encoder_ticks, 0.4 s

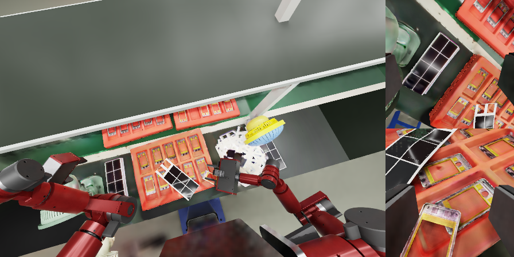R joints 105 -76 -111 -105 50 71 -36, 277 -96 113, 35 71 -61, 89 -45 -1, 55. L joints -138 -113 88 -113 36 142 -23, 419 430 299, 27 1 -96, 64 -75 17, 78. Camera 275 -8 904, 30 -8 -95, -25 -97 0
3239,1178,784,849,2620,2855,1640,55,478,757,3055,757,2462,3663,1790,78

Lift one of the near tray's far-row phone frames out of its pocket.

3373,1091,763,1061,2629,2834,1587,53,478,757,3055,757,2462,3663,1790,78
